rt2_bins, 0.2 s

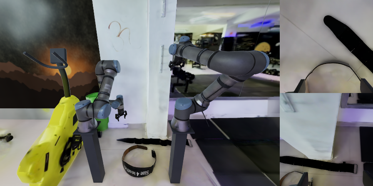R 381 -416 1048, 46 4 -89, 7 -100 -1, 88. L 386 185 452, 0 0 -100, 64 -77 0, 88. Camera -740 -78 1212, 94 2 -34, 2 -100 -2

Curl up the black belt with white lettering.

0 132 172 88 128 144 148 0 128 128 128 128 128 127 0
